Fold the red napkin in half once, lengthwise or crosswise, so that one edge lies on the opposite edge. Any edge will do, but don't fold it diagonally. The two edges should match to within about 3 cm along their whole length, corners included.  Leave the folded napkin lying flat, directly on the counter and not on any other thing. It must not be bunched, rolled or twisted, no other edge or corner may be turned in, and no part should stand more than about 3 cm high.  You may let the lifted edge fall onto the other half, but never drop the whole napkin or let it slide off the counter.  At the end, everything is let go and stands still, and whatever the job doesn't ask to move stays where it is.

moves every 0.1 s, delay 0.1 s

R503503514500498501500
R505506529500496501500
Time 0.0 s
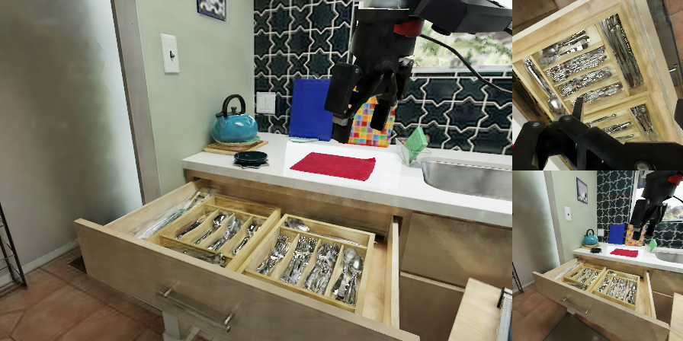C519 R541525348496598520420508441088e652467283

R506507535500496502500
R508509544501495502490
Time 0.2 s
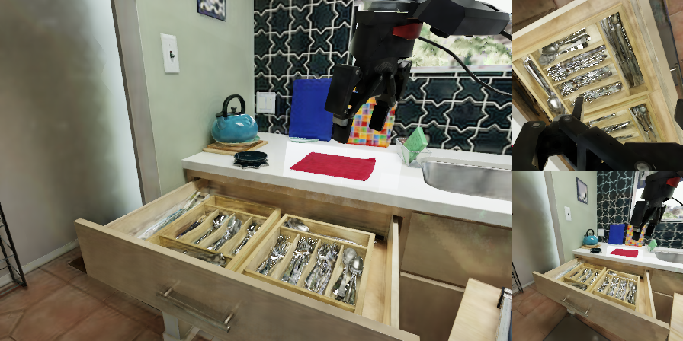C519 R542525351495598519420508440088e652467283

R509510548501494502490
R510510552502493502492
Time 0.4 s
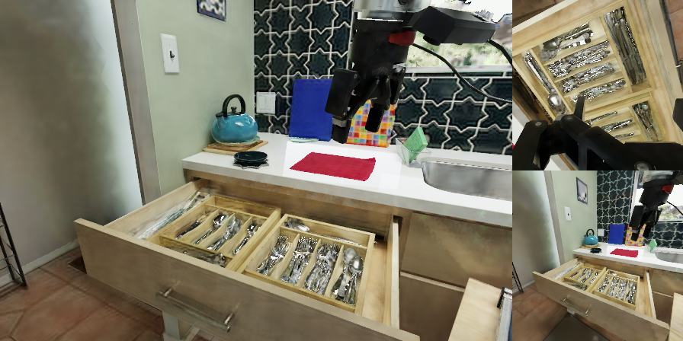C519 R543526356493598518422506438081e651466284

R508508542502494501500
R508508543502494501494
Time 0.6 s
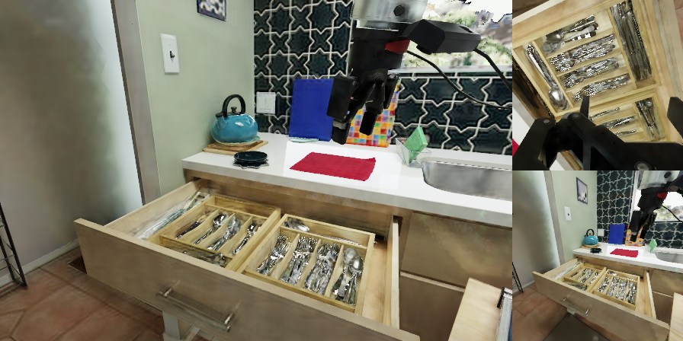C519 R544528363492598518423505436077e651465286

R508508544502494501494
R509509550502493502500
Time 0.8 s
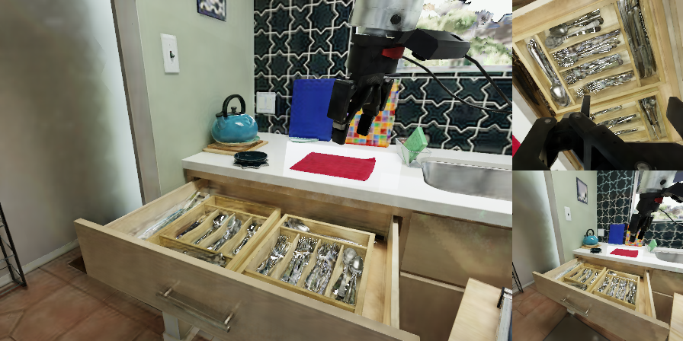C519 R545529368491598518425505434074e649464287

R508507542502495501500
R509508543502494501495
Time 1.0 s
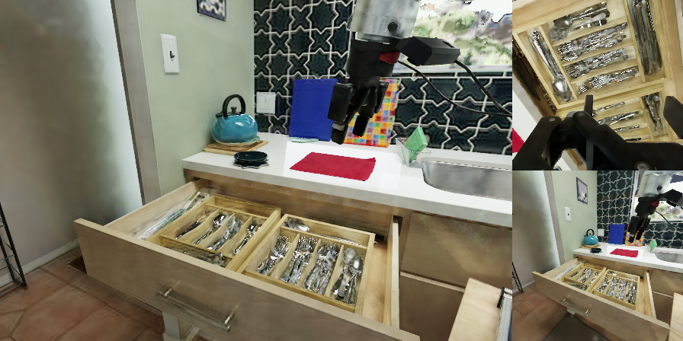C519 R546530375489598518427504432071e648462289

R509508545502494501495
R510509550502493502500
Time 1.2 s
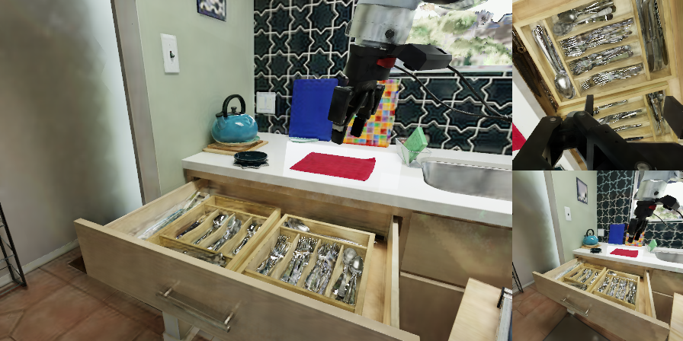C519 R547532380488598518428504431068e647461291

R509507542502495501500
R509508543502494501494
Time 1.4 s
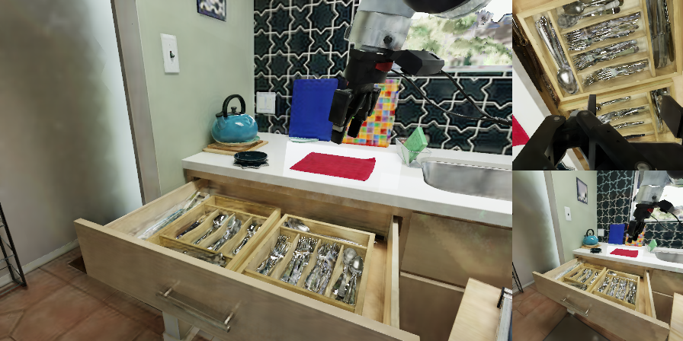C519 R548533386486597518430503429066e645460293

R508507545502494501494
R509507551502493501495
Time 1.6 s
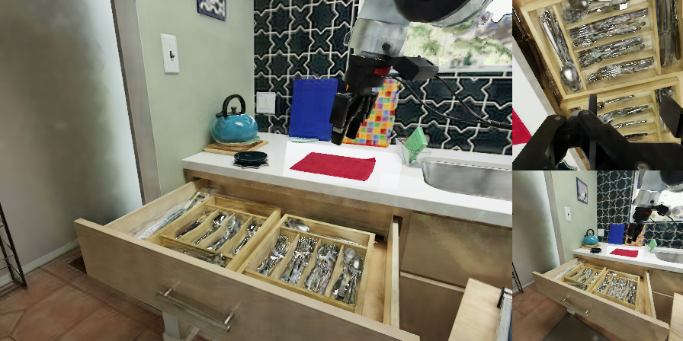C519 R549535391485597517432502427062e644458295

R507504542502495500500
R507504545502495500495
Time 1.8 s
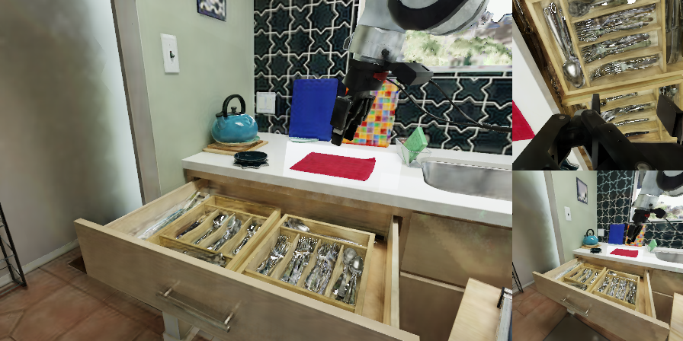C519 R550536397483597517434501425060e642457298

R506504547502494501495
R508505553502493501500
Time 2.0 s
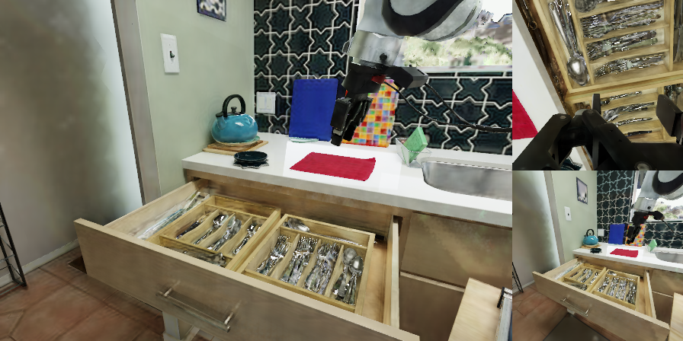C519 R551538402482597517435501424057e641456301

R507504546502494501500
R507506547502494501493
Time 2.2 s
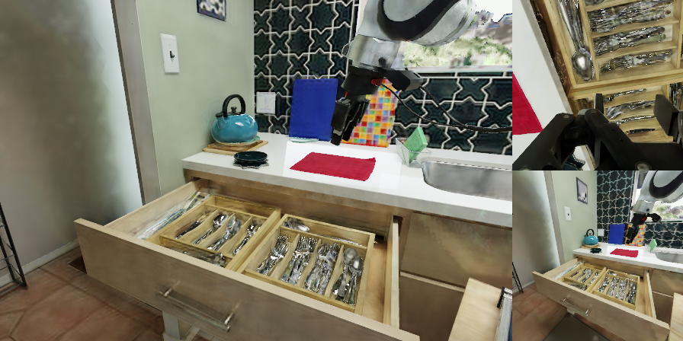C519 R553539408481597517438501422055e639455304

R505508548502493501493
R505510551501493502495
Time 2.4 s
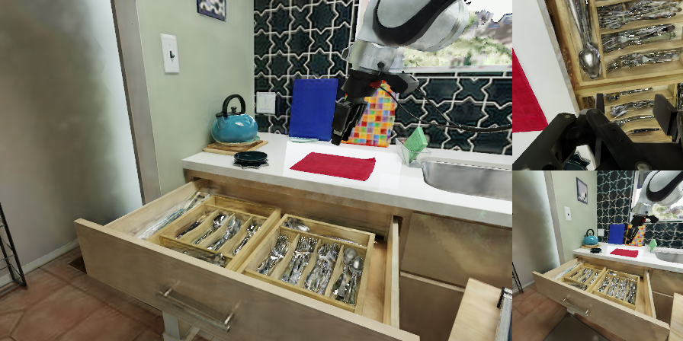C519 R554540414480596517440502420050e637454308

R502507541501494502500
R501510542500494502496
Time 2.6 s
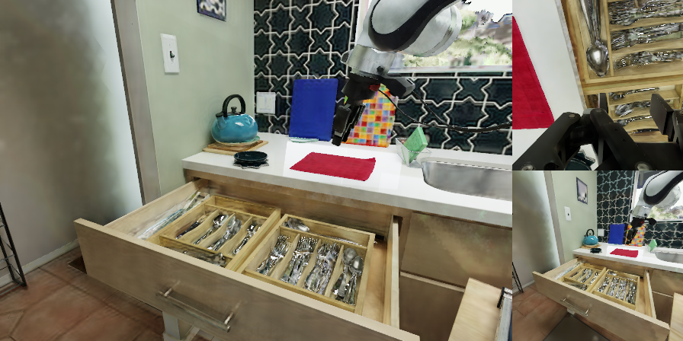C519 R556542420479596517442502419048e634453311

R499512543501494503500
R500514547501494503495
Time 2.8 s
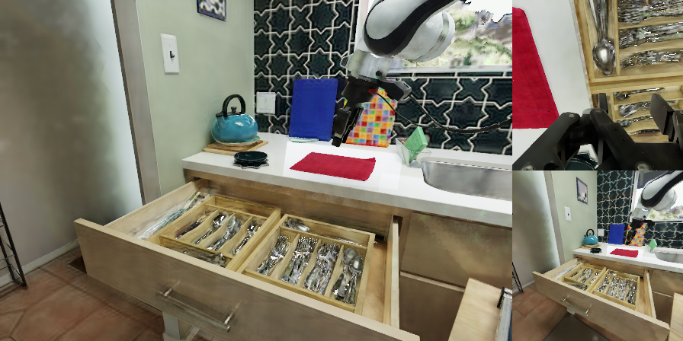C519 R557544425478596516444501417046e632452315

R500511540501495502500
R500515540501496501500
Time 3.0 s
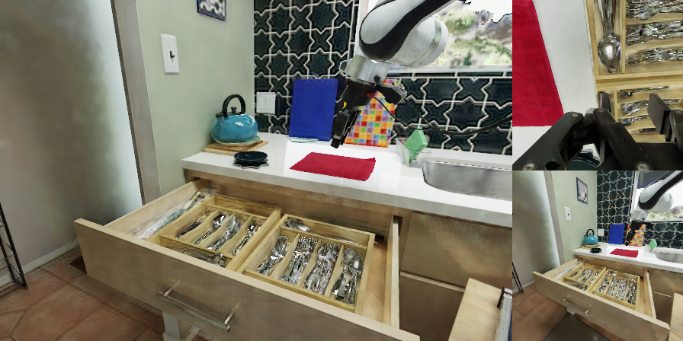C519 R558546430476596516446501416044e629452319

R499518541501496501500
R500523544501497502500
